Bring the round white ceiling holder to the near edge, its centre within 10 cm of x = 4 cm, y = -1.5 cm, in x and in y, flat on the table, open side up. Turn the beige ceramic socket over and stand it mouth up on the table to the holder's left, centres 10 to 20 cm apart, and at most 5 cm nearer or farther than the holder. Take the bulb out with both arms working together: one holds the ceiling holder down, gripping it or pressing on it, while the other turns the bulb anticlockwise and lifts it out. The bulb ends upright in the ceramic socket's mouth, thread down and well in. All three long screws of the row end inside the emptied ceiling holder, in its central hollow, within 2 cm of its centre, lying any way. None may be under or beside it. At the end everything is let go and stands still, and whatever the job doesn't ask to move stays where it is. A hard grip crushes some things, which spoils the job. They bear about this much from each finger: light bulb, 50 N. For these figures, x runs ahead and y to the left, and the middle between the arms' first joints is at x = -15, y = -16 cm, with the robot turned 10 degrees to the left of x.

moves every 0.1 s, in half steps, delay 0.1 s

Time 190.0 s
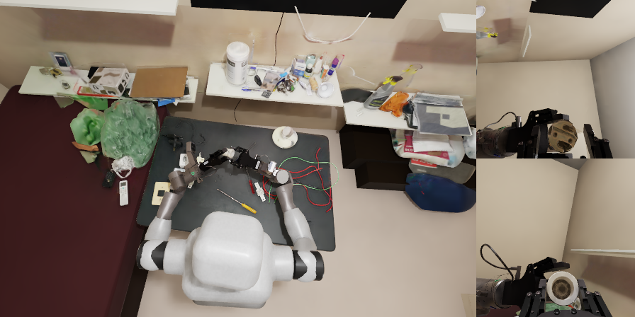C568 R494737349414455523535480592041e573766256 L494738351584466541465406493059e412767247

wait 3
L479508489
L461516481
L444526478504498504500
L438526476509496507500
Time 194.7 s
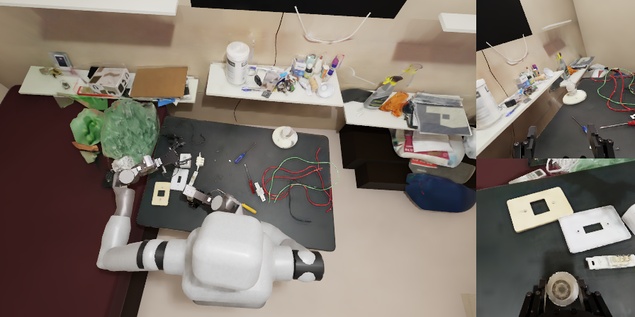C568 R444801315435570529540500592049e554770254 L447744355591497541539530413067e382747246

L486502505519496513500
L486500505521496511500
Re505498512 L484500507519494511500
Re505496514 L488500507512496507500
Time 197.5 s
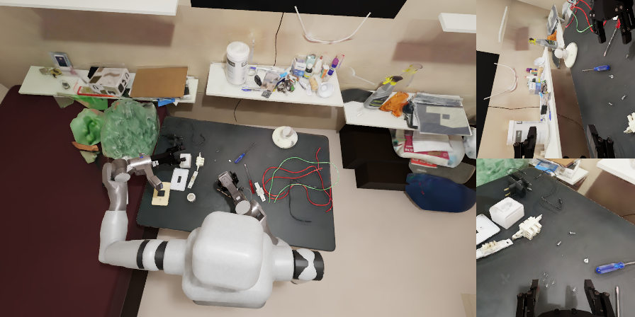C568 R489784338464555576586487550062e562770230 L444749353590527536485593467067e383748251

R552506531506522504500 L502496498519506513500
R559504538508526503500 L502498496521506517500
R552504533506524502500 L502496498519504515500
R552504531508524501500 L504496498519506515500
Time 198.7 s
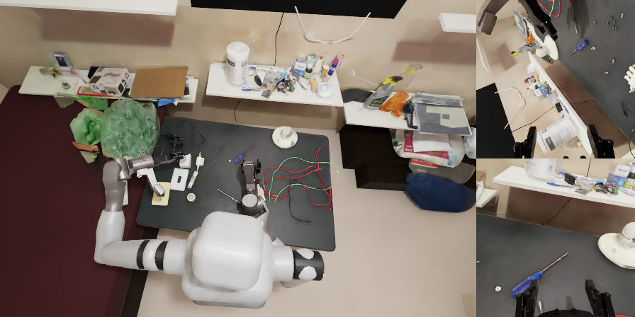C568 R522784359506537593599488498064e555770228 L444750352582542539451587510067e379743251

R550500535508522503500e498504532 L505506490511514517500e468454504
R559500540508526503500e505504542 L503510488511516521500
R553498537508522501500 L503504492511514517500
R551496537508522501505 L505500492509516515500e477456514
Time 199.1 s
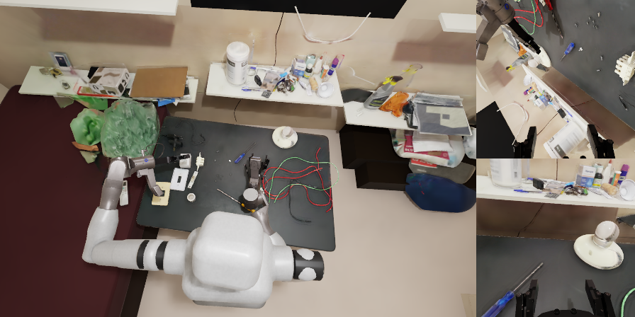C568 R533784366522532592598490480064e553771234 L444751350579549535441578523067e374735252

R559498538510526503505 L505504490509518519500e475446518
R552498535510524503500e507500548 L503506492509516519500
R551502537508522503500e516500555 L505504492509516517500
R555500544508522501500 L505502490509516517500e483456513
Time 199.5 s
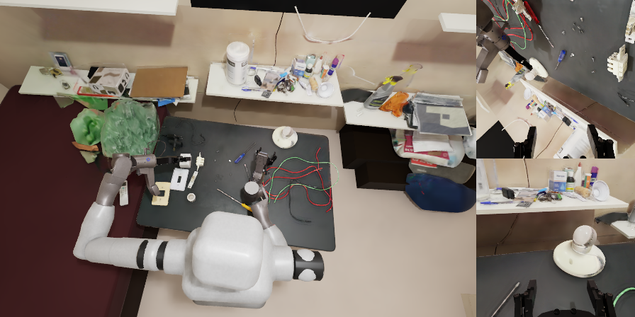C568 R544784373536527589593495464068e551771241 L445752349576557530435567535067e371728255

R557500544508524501500 L505502490509516517500e481446513
R553508545508520501500 L503504490509516519500
R551516547506518502500e518490563 L503504492509516517500
R557520548506518502500e525486569 L505500492509516517500e491464515
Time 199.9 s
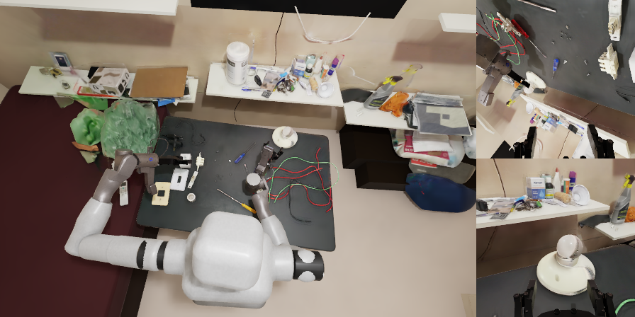C568 R555786382549523584587498450068e550770251 L445753347571565527431556547067e368721258

R534506534506510500500 L506500494507510510500e488458507
R524514528 L502502494507510510500
R522526531 L501506492505512512500
R524526530e523486539 L504500494505510510500e497478510
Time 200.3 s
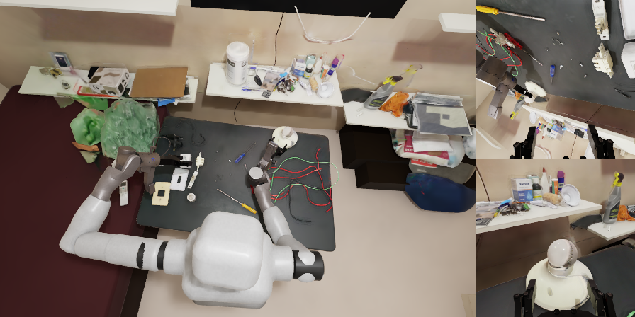C568 R562789389554521582583500445068e553768260 L445754346567570525431546555067e367716260

R520520527e524486536 L506498494505508508500e494472506
R518510523 L502500494505506508500
R513510517 L504500496502506506500
R507508512 L502500496
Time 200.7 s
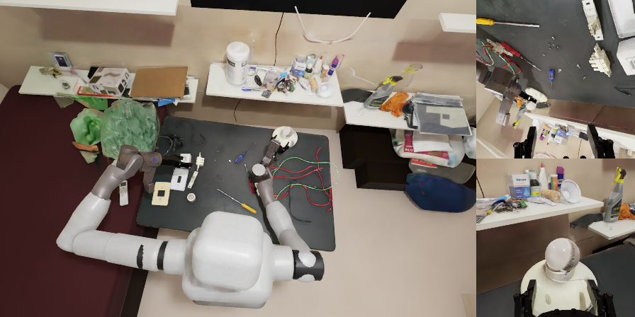C568 R566793394554521581583500444068e556766266 L446754346564573524431540560067e367713261

R504504506 L506502494507512512500e499486510
Re517494511 L503508490514522523500e501484516
Re519494511 L505504486514524527500
R502496502 L507500488514524525500
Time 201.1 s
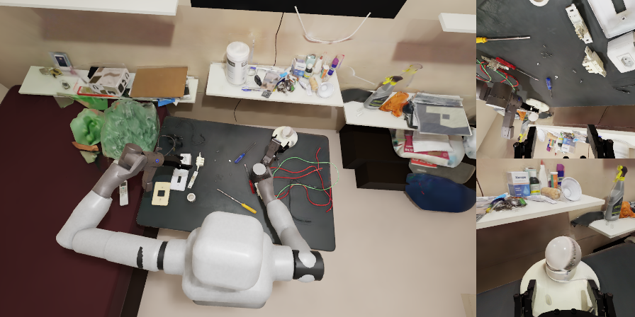C568 R566794395554521581583500444068e557765268 L445756345556579522433528569067e367712264

L513502487516526525500
L511504485514526525500
L509500487507516514500
L508498495e498488502
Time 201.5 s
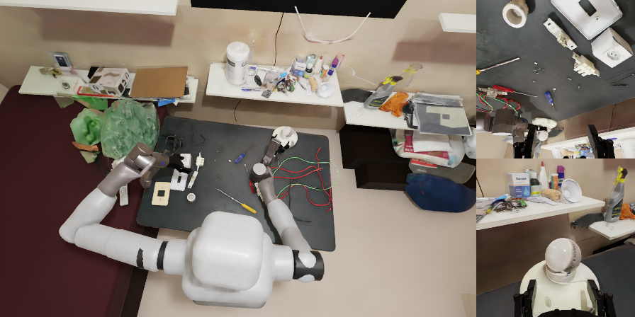C568 R566794395554521581583500445068e558765268 L446756343545586522442509581067e368712268

L504500498
hold
hold
hold
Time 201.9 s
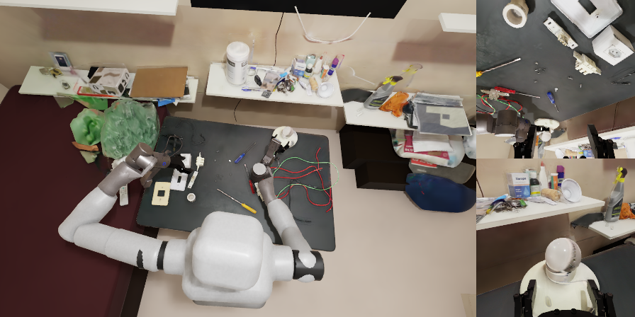C568 R566794395554521581583500444068e558765268 L447756342545587522443509582067e368710269

hold
R511506515
R520512529
R520510527
R514506523
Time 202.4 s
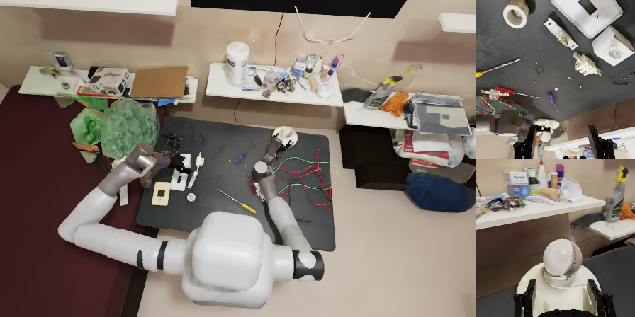C568 R569796398555521581583500444068e558764271 L447756342545587522443509582067e368710268

R511506521
R511504519
R509502515e509488521
R505502514e509488519
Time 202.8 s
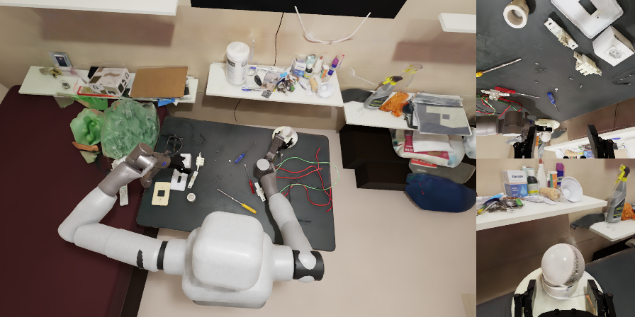C568 R572797402555521581583500444068e558762275 L447756342545587522443509582067e368710268

R507498514
R507500514
R507502514
R503502510
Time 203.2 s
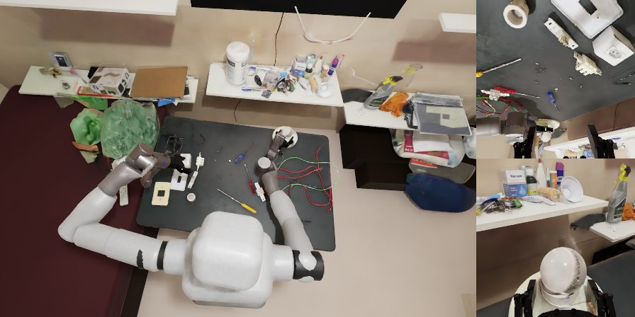C568 R573797404555521581583500444068e559760278 L447756342545587522443509582067e368710268

R498500504500500500460
R498500502500500500460
R498500500500500500460
R498500500500500500460
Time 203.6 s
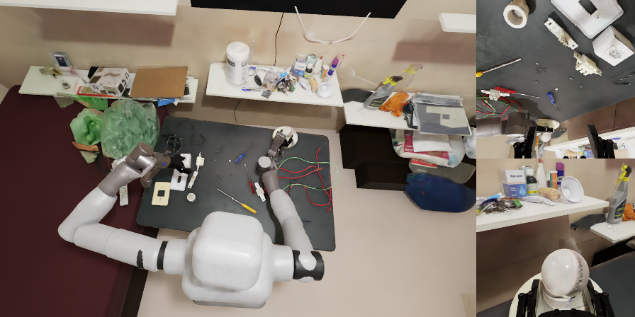C568 R574798405555521581583500444059e559759279 L447756342545587522443509582067e368710268

R498500500500500500460
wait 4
R500476500 L504502494500504502500
R500452500 L507502488500510504500
R485440487502492502490 L513502481500516506500
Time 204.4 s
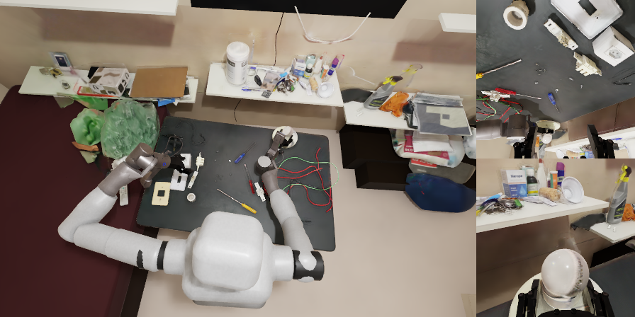C568 R573795405555521581583499444059e560760277 L447757341544587521445508583067e368710269

R472444472500484502490 L517502481503518508500
R472454464500482500490 L517502481502516506500e501482510
R463474456502478500490 L517502481500516506500e501478510
R451494449500474500490 L511502483503516508500
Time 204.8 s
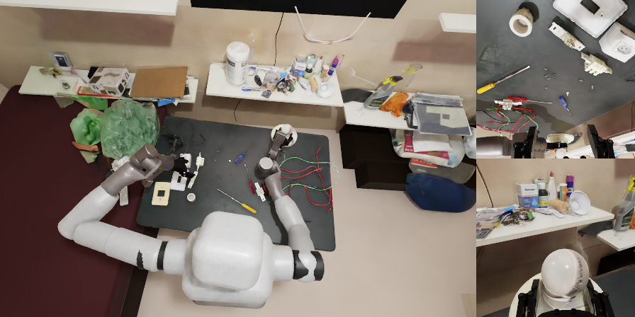C568 R568784400546521586588500453059e567763269 L450757337543589517455505589067e369708271

R448506445498474500490 L513502481503518508500
R448504445500474500490 L515502479500518506500
R448504443500472500490 L517502479500518506500
R450504445498472500490 L517502481503516508500e503478514
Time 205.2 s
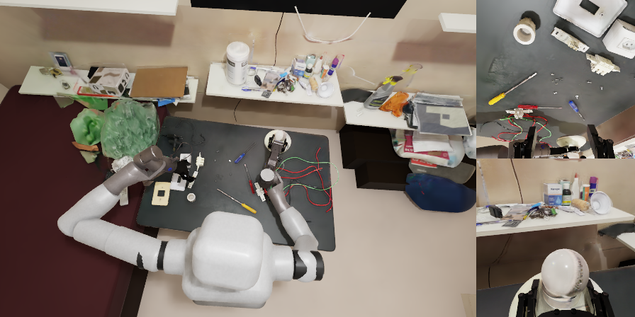C568 R558783390530521593595500470059e575765258 L452758334539591513465502594067e369706273

R450504445500472500490 L517502479503518508500e503474516
R448502443500474500490 L513502483503518508500
R450504443498474498490 L515502483500516506500
R448502445500472498490 L515502481500516506500
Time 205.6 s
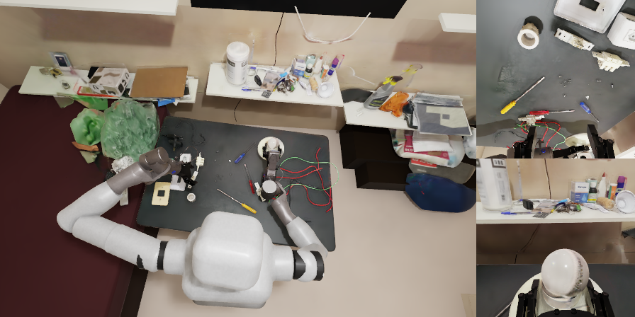C568 R548784379511521597599500488059e583763248 L454759330536593510476499597067e370703276

R448504443500472500490e531488456 L515502479501518508500
R450504445500474500490e527488460 L515504479501518508500e507472518
R450502445498474500490 L517504479502518506500e507468516
R450500443500472500490 L511502483503518508500
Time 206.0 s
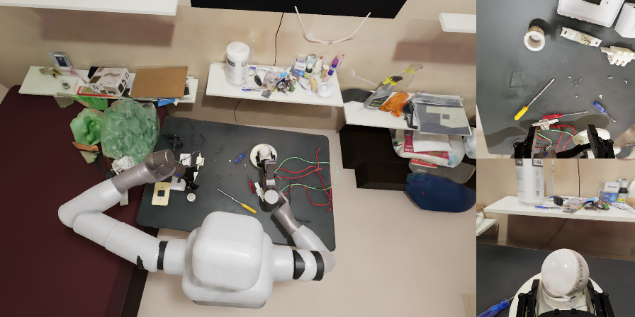C568 R537784369493521598600500508059e590761241 L457759326533594506489498599067e372700279

R448500443500474500490 L513502483503518508500
R450504443498474500490 L515502481503516508500
R446500443500472500490 L515502479501518508500
R450502445500474500490 L513502479501518508500e513466519
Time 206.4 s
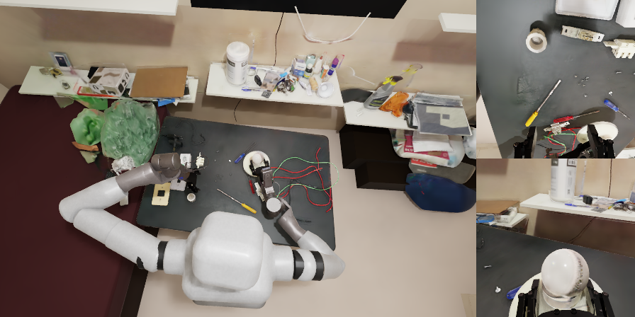C568 R527784358474521594596500526059e596756236 L460760322528596504501496600067e373697283

R450502445500474500490 L513502481503516508500e513466519
R448500443500472500490 L513502483503518508500
R450500445500472500490 L513504481503518508500
R450500445500474500490e513488485 L513504481503516508500
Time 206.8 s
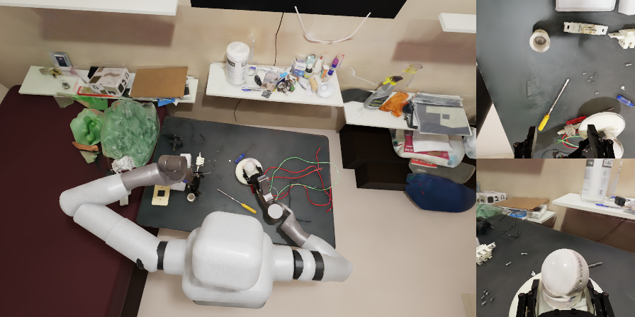C568 R517784348457521588590500544059e601752234 L463760318524597502513495599067e376691287

R448500443500474500490e509490485 L513504479501518508500e521462521
R450500443498474500490 L513502479501518508500e523454521
R452500445498474500490 L509502485503516510500
R450498443500472500490 L513502483503518508500
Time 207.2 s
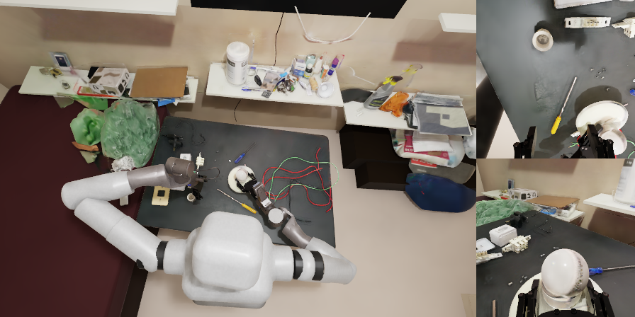C568 R507784337441521578580500560059e603750233 L465761314518598500525495597067e380686291

R450498445500474500490 L513504481503518508500
R450498447500474500490 L513504479501518508500e529456518
R446496445500472500490 L513504479501518508500e533448516
R450496447502474500490 L507502486505516510500
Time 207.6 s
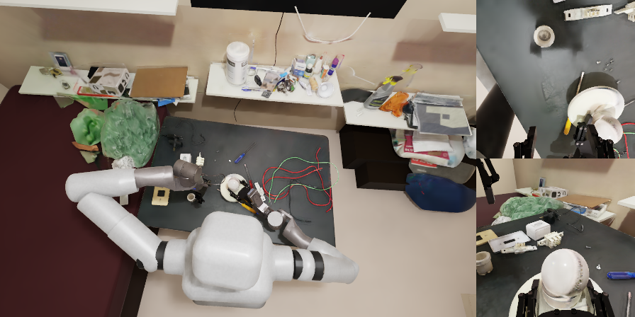C568 R496785325427522565567500575059e604749233 L468762310514599499537496593067e385680295

R450496447502474502490 L511504481503518510500
R448496445500472502490 L513506479501518508500
R453498449500474500490 L513506481501518508500e543454513
R453500449500474500490 L515514479503520508500e551448515
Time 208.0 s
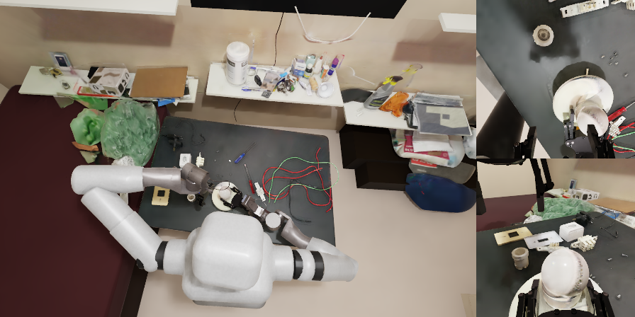C568 R486784314416521550551500586059e604749235 L471763306508600498548498588067e392675299

R450502445500474500490e484516505 L511520483505520512500
R453504449500474500490e482518505 L511520477503518510500
R461522460500480502490 L509534483500514506500
R474536474500488500490 L507544489500510504500e547482517
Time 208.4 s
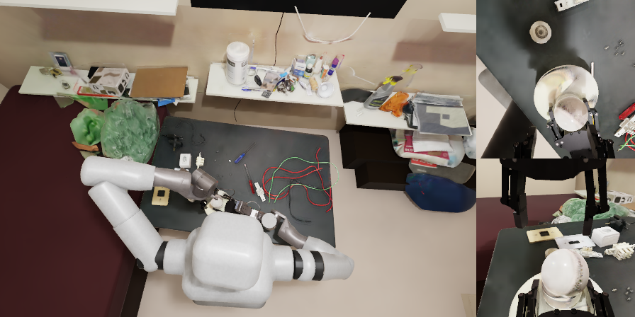C568 R477785304408521534535500594059e602752237 L473767303502600500559499581067e401668302

R481538479498490500490 L503544490498508504500e547476513
R487518487500494500490 L496524500502504506500
R496516496 L498520500
R498518498 L500522500
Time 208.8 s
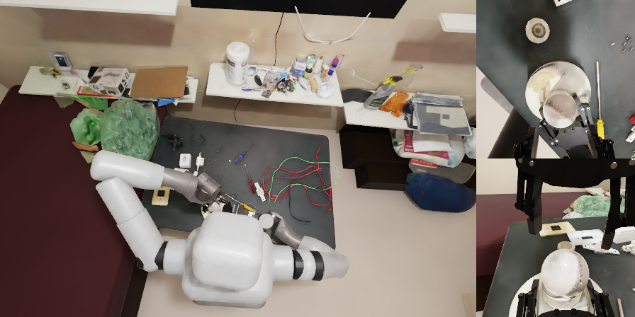C568 R473791300407521529529500596059e599754238 L474774301500600500563500578067e408666305

R500522498 L498524498e518494505
R500516498 L500520500e520488503
R498514498 L498516502
R498512498 L498516502
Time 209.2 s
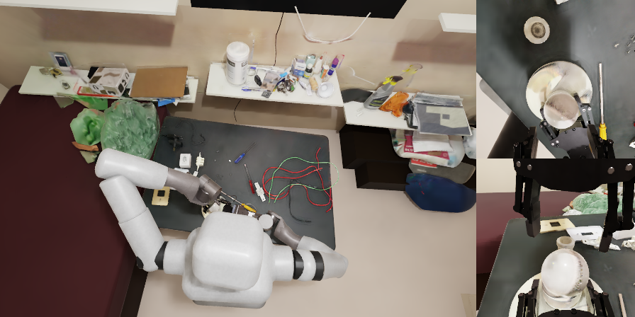C568 R474795301407521529530500595059e598755238 L474778301500600500562500578067e411666306

R498512496 L498516500
R498512498 L500516500
R498506498 L500512500e512494501
L500506500e510492499
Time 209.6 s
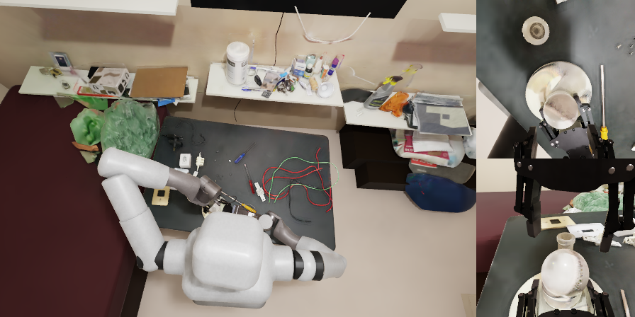C568 R473798301407521529530500596059e597756238 L474781301500600500562500578067e412667307

hold
hold
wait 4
L500520500
L498536500
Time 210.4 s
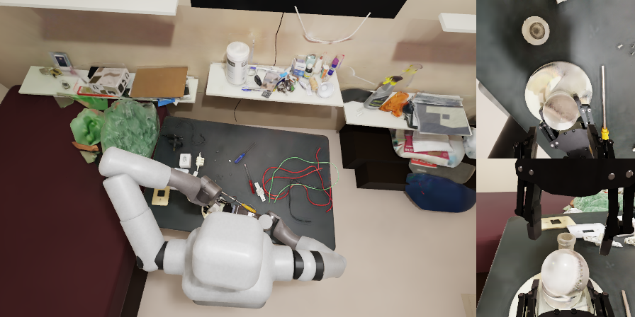C568 R473798301407521529529500596059e597756238 L474782301500600500563500578068e413667308

L496532496
L498526496
L500524500
L498524498
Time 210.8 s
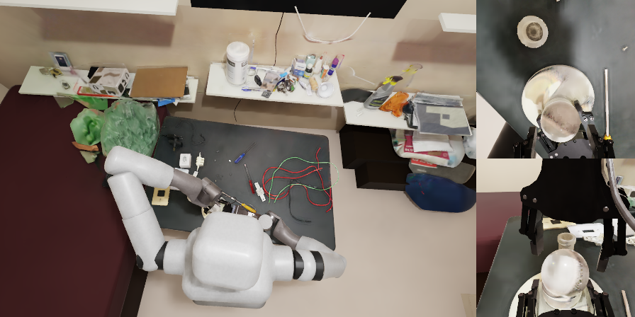C568 R473798301407521529529500596059e597756238 L474787301500600500563500578068e415670310

L498520498
L500516498
L500514500
L500516500
